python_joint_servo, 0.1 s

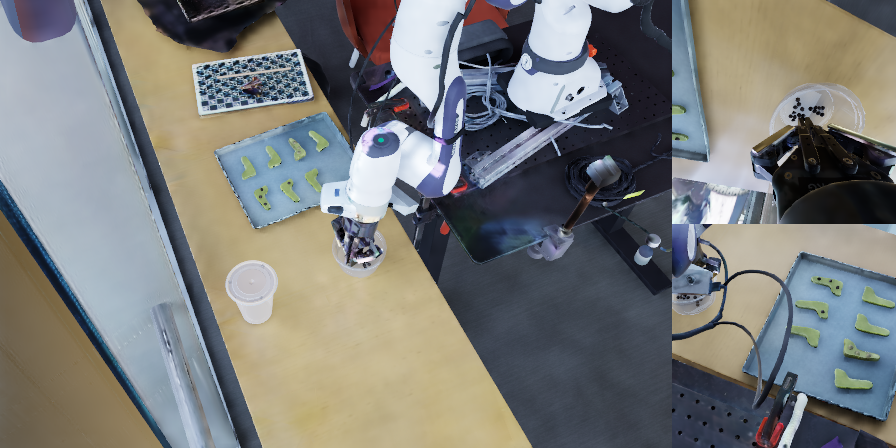R joints 16 51 -1 -123 -14 184 9, 527 166 16, 16 6 -99, -36 93 0, 7. Camera 849 869 1241, -22 -54 -82, -93 38 0
arm.servo_j([0.281, 0.884, -0.019, -2.142, -0.246, 3.204, 0.152])
arm.gripper.move(0.007)

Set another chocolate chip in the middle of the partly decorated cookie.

arm.servo_j([0.281, 0.840, -0.017, -2.176, -0.246, 3.194, 0.153])
arm.gripper.move(0.000)
